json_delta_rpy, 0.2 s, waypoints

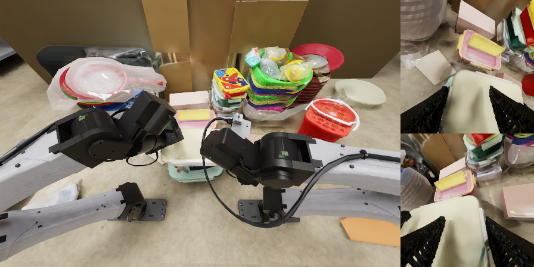R 174 -55 186, 80 20 -57, -5 -92 -38, 72. L 188 108 197, 66 -16 -73, 21 -90 39, 72. Camera -86 1 553, 62 1 -78, 1 -100 -1

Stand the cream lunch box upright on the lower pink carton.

{"right": {"position": {"x": 14.3, "y": 14.3, "z": 52.7}, "rotation": {"roll": 3.1, "pitch": -0.1, "yaw": 2.1}, "grip": 0.76}, "left": {"position": {"x": 11.1, "y": -24.5, "z": 52.8}, "rotation": {"roll": -6.0, "pitch": 0.2, "yaw": -5.6}}}
